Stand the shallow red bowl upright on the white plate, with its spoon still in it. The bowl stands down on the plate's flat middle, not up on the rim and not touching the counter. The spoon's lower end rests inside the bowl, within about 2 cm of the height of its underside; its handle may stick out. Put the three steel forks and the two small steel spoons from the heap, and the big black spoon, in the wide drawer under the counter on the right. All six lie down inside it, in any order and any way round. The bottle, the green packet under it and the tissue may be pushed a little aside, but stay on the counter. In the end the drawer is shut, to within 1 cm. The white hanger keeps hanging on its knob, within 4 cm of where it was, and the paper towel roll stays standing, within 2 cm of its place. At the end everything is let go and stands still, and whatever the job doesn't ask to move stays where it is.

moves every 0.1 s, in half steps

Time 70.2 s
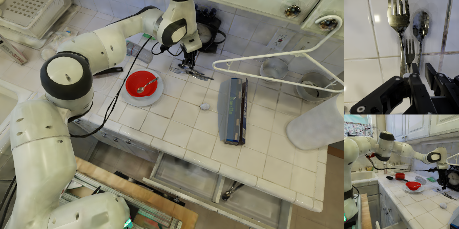C568 R524696394520598492542499591016e434608310

R492528513499500508500
R493512509501500510500
R495506507503502510500
R498504504503502510500
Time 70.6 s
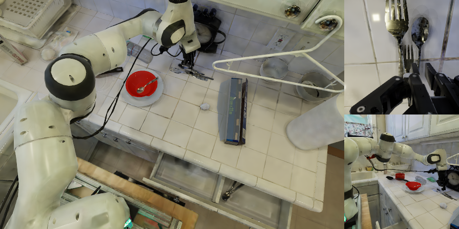C568 R523698395521597491541499591016e435610310

R498504504503502510500
R498504504503502510500
R498504502501502510500
R498502500501500508500
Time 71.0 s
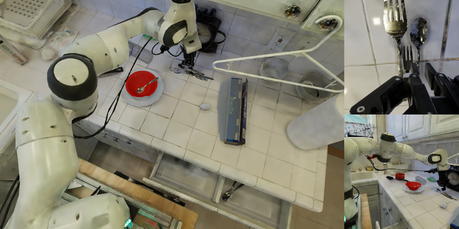C568 R523698395517598492542500591016e436610310

hold
R496500502
R494500501
R494500499
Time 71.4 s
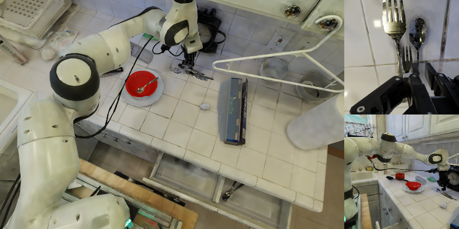C568 R523699395516598492543500590016e437610310

hold
hold
hold
hold
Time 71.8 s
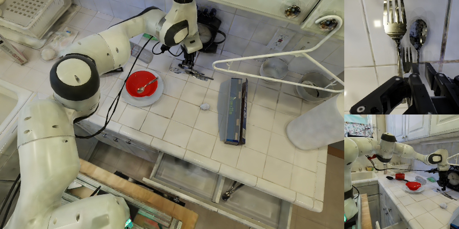C568 R523699395516598492542500591016e437610310

hold
hold
hold
hold
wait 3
